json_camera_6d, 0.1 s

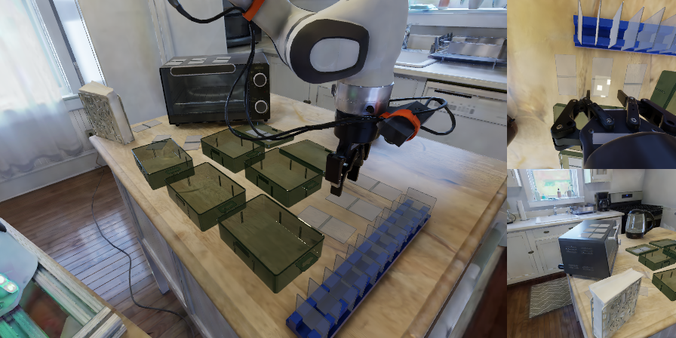R 194 33 562, 3 84 54, -69 41 -59, 67. Camera 384, -4 -84 -54
{"arm": {"position": [0.194, 0.033, 0.562], "rotation": [0.719, 0.361, -0.595, -0.695, 0.408, -0.592], "gripper": 0.067}}

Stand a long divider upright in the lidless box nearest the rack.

{"arm": {"position": [0.197, 0.049, 0.574], "rotation": [0.693, 0.366, -0.621, -0.720, 0.397, -0.570], "gripper": 0.068}}
